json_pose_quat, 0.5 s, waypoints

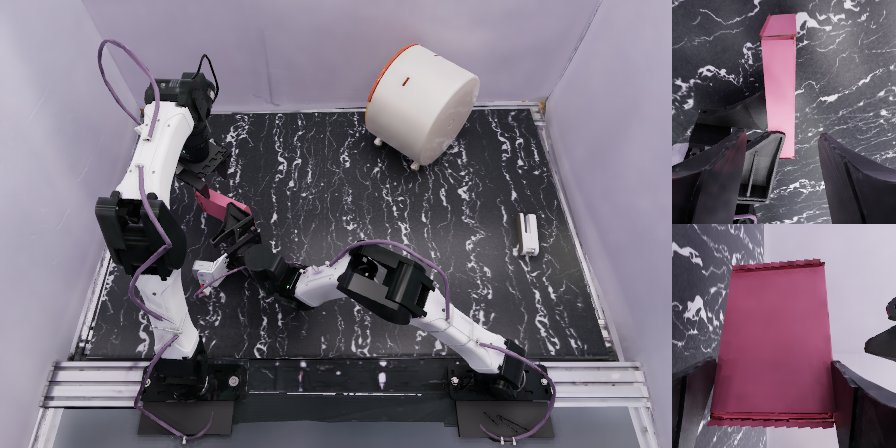R 332 255 91, 69 72 -5, 10 -2 99, 81. L 373 285 182, 10 21 -97, 87 -49 -1, 54. Camera -194 11 966, 51 1 -86, 0 -100 -1
{"right": {"position": [0.332, 0.255, 0.091], "rotation": [0.228, 0.301, 0.660, 0.649], "gripper": 0.081}, "left": {"position": [0.373, 0.285, 0.182], "rotation": [0.064, -0.858, -0.500, -0.096], "gripper": 0.054}}

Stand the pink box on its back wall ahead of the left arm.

{"right": {"position": [0.331, 0.254, 0.094], "rotation": [0.224, 0.303, 0.656, 0.654], "gripper": 0.077}, "left": {"position": [0.375, 0.288, 0.174], "rotation": [0.058, -0.854, -0.508, -0.098], "gripper": 0.048}}
